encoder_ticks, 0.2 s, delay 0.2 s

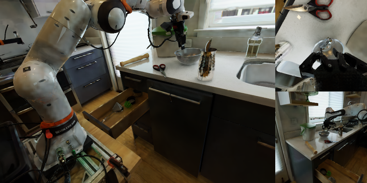R joints -18 47 15 -55 -14 113 39, 805 -147 125, 18 -8 -98, 70 71 8, 51. Camera -81 -571 368, 60 62 -50, 66 -74 -13
1847,2584,2213,1423,1890,3330,2496,51

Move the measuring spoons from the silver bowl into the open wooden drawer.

1901,2691,2167,1566,1893,3267,2663,43
